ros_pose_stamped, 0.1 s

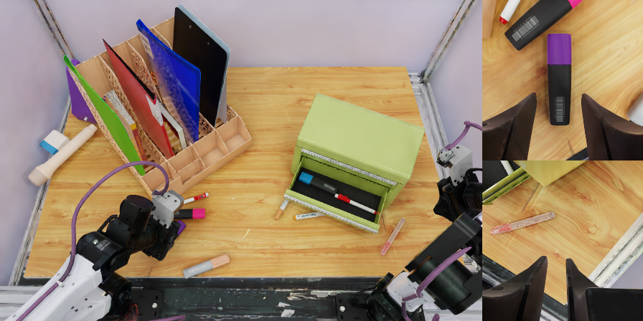R 207 -441 147, 47 35 -81, 59 -81 -1, 21. L 158 210 47, 52 -36 -78, -57 -82 0, 46. Camera -167 7 972, 51 1 -86, 2 -100 -1
right_pose: {position: {x: 0.2070, y: -0.4411, z: 0.1473}, orientation: {x: -0.906, y: -0.292, z: -0.291, w: 0.101}}
right_gripper: {position: 0.0213}
left_pose: {position: {x: 0.1581, y: 0.2099, z: 0.0466}, orientation: {x: 0.898, y: -0.283, z: 0.320, w: 0.099}}
left_gripper: {position: 0.0458}

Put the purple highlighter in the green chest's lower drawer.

right_pose: {position: {x: 0.2069, y: -0.4411, z: 0.1472}, orientation: {x: -0.906, y: -0.292, z: -0.291, w: 0.101}}
right_gripper: {position: 0.0215}
left_pose: {position: {x: 0.1633, y: 0.2067, z: 0.0372}, orientation: {x: 0.906, y: -0.281, z: 0.302, w: 0.093}}
left_gripper: {position: 0.0459}
